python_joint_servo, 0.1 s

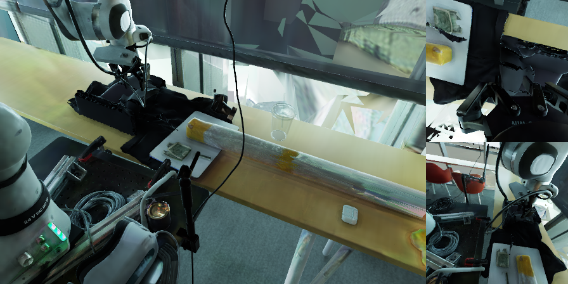R joints 0 19 14 -127 -10 149 9, 543 134 166, 4 -2 -100, -22 97 -2, 58. Camera -152 -544 745, 66 34 -67, 47 -89 0
arm.servo_j([0.003, 0.339, 0.239, -2.223, -0.183, 2.595, 0.160])
arm.gripper.move(0.058)

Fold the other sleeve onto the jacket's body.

arm.servo_j([-0.020, 0.470, 0.248, -2.116, -0.170, 2.546, 0.063])
arm.gripper.move(0.051)
